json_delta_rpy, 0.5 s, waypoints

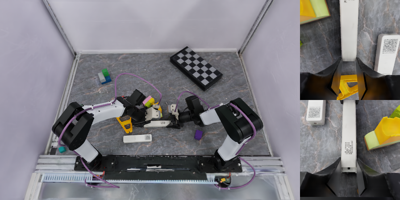R 215 -58 19, -3 90 -44, 100 3 0, 29. L 211 78 32, 0 -48 -88, -100 -3 1, 28. Camera -161 7 953, 49 3 -87, 1 -100 -3

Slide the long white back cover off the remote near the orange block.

{"right": {"position": {"x": -0.1, "y": 0.1, "z": 0.0}, "grip": 0.33}, "left": {"position": {"x": -0.4, "y": 10.3, "z": 23.5}, "grip": 0.21}}
